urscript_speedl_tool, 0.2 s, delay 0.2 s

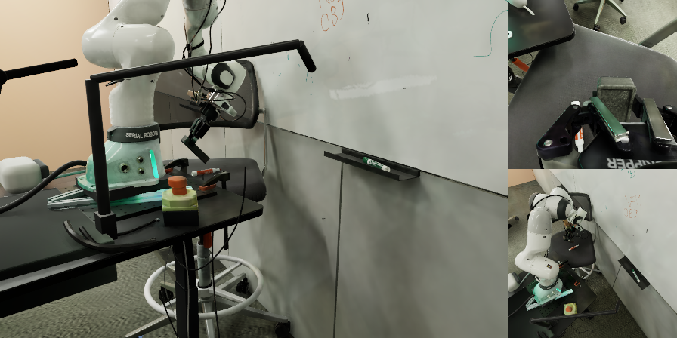R -245 349 1589, -55 81 -22, -36 2 93, 51. Camera 385, 0 28 96, 100 0 0

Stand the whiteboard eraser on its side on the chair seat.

speedl(in_tool([0.006, -0.023, 0.005, -0.40, 0.83, 0.26]), a=5)
rq_move(169)
